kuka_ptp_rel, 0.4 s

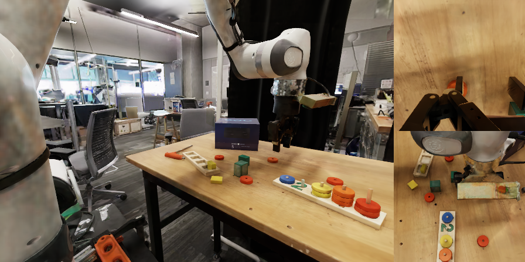R joints 2 24 -7 -107 7 132 -96, 639 -42 74, 3 3 -100, -100 7 -2, 54. Camera 64 -299 254, 62 75 -21, 77 -64 -2

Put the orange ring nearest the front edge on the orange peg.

PTP_REL {A1 1.73, A2 3.95, A3 0.80, A4 3.81, A5 -0.07, A6 0.47, A7 2.24}
GRIP(54.1)
